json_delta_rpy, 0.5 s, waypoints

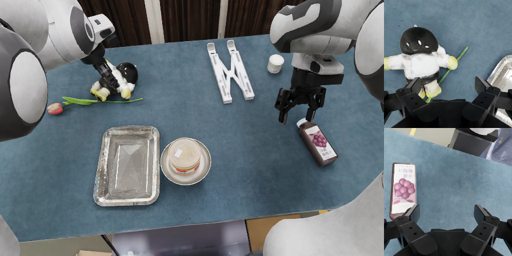R 391 -351 120, -56 11 -82, -14 96 23, 85. L 599 191 131, 4 -17 -98, -87 -49 4, 85. Camera 4 -16 824, 49 -4 -87, -10 -100 -1

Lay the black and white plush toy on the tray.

{"right": {"position": {"x": 22.2, "y": -55.7, "z": -21.4}, "rotation": {"roll": -11.3, "pitch": 8.6, "yaw": 2.9}}, "left": {"position": {"x": 43.3, "y": 30.4, "z": -11.1}, "rotation": {"roll": 8.9, "pitch": 2.4, "yaw": 5.7}}}
